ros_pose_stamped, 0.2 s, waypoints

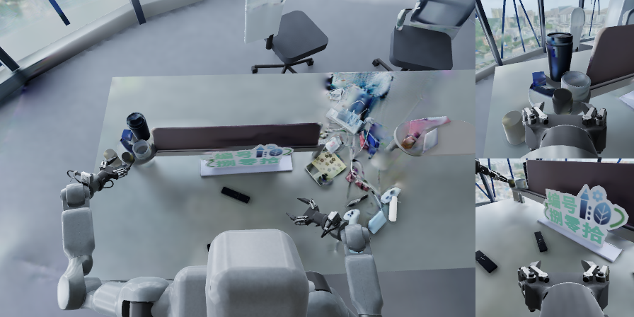R 364 -277 173, 56 59 -57, 72 -69 0, 89. L 603 494 196, 79 -35 -50, -41 -91 0, 82. Camera 17 -2 1394, 44 -3 -90, -4 -100 1
right_pose: {position: {x: 0.3640, y: -0.2768, z: 0.1728}, orientation: {x: -0.816, y: -0.349, z: -0.424, w: 0.183}}
right_gripper: {position: 0.0888}
left_pose: {position: {x: 0.6026, y: 0.4943, z: 0.1963}, orientation: {x: 0.848, y: -0.179, z: 0.488, w: 0.105}}
left_gripper: {position: 0.0821}

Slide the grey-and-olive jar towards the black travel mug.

right_pose: {position: {x: 0.3641, y: -0.2769, z: 0.1728}, orientation: {x: -0.816, y: -0.349, z: -0.424, w: 0.183}}
right_gripper: {position: 0.0891}
left_pose: {position: {x: 0.6144, y: 0.4902, z: 0.1904}, orientation: {x: 0.848, y: -0.178, z: 0.488, w: 0.105}}
left_gripper: {position: 0.0812}
